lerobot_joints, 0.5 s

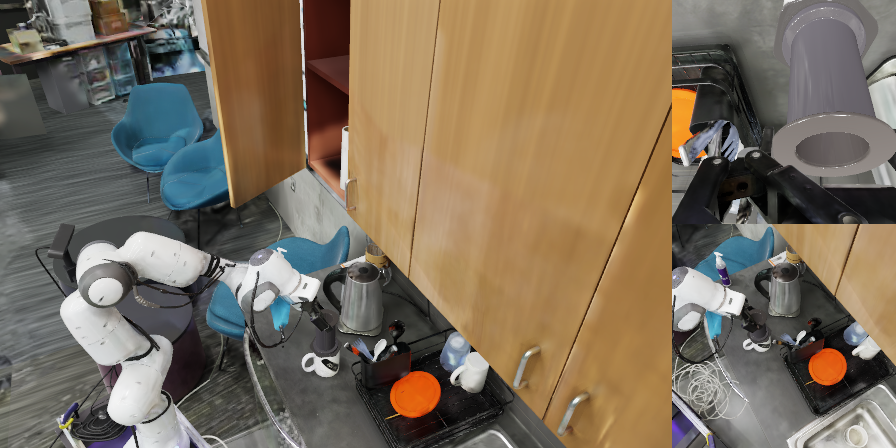R joints -50 -19 33 -148 2 162 12, 514 -181 221, 43 -30 -85, 51 86 -5, 83. Camera -252 -939 1341, 60 56 -57, 68 -73 0
{"j1.pos": -49.7, "j2.pos": -19.5, "j3.pos": 32.6, "j4.pos": -147.7, "j5.pos": 2.4, "j6.pos": 162.5, "j7.pos": 12.1, "grip.pos": 93}

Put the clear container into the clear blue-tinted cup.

{"j1.pos": -49.7, "j2.pos": -19.5, "j3.pos": 32.7, "j4.pos": -147.5, "j5.pos": 2.3, "j6.pos": 162.3, "j7.pos": 12.2, "grip.pos": 100}
